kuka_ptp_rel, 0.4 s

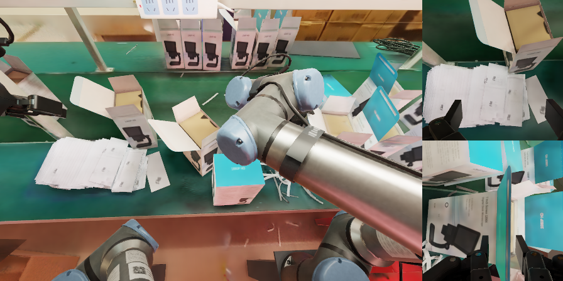R joints -45 -85 -107 -118 42 57, 454 -332 305, 22 -83 -51, -3 -53 85, 31. L joints -46 -53 -110 -85 71 40, 371 375 419, 48 1 -88, 0 -100 -2, 88. Camera 73 2 755, 54 -4 -84, -4 -100 2

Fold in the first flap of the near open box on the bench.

R: PTP_REL {A1 3.50, A2 6.74, A3 0.12, A4 -3.95, A5 5.45, A6 9.86}
R: GRIP(6.1)
